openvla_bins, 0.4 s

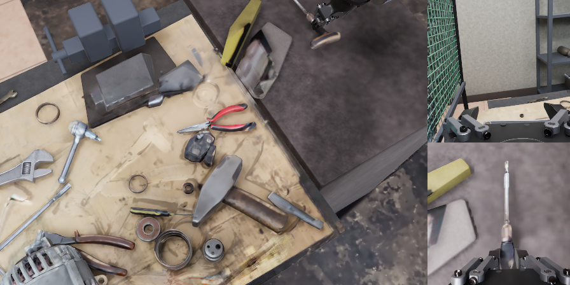R 237 -265 997, -16 13 98, 85 -48 21, 20. L -424 245 544, -36 -73 58, 93 -33 17, 90. Camera 846, 0 -39 -92

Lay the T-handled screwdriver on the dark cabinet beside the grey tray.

128 134 144 128 128 128 0 128 128 128 128 128 128 255
